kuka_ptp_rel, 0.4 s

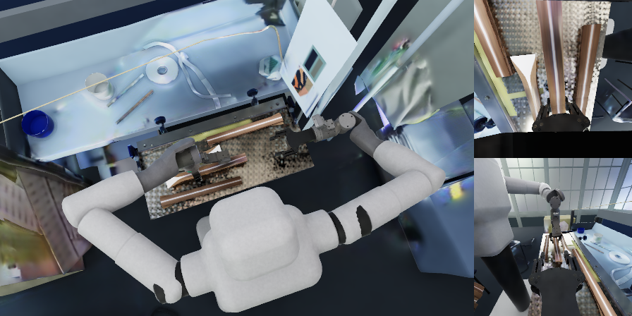R joints 29 74 -64 -90 73 -33 72, 305 -177 166, -1 100 0, 100 1 1, 50. L joints -90 37 109 -112 -47 67 -34, 326 114 27, 0 -3 -100, -100 -2 0, 32. Camera 48 52 1229, 23 -8 -97, -30 -95 1

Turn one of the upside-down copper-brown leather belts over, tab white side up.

R: PTP_REL {A1 -0.09, A2 0.00, A3 0.04, A4 0.03, A5 0.03, A6 0.00, A7 0.04}
R: GRIP(50.4)
L: PTP_REL {A1 -2.45, A2 -2.85, A3 4.66, A4 1.23, A5 -6.85, A6 -1.72, A7 6.17}
L: GRIP(0.0)
